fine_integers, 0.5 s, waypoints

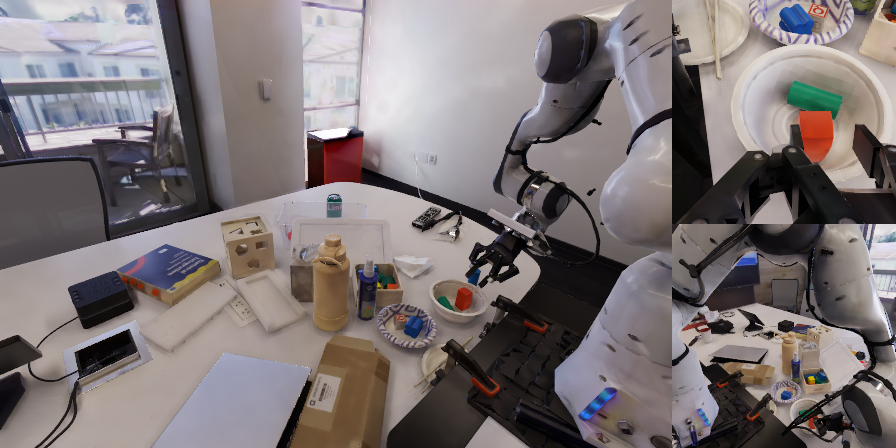R 325 -255 96, 20 74 -65, 97 -23 4, 42. Camera 50 533 655, 65 -60 -47, -67 -74 2
32530,-25462,9593,-19270,-15485,-9274,4240

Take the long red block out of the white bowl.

32933,-23367,6535,-19336,-15440,-9007,4250
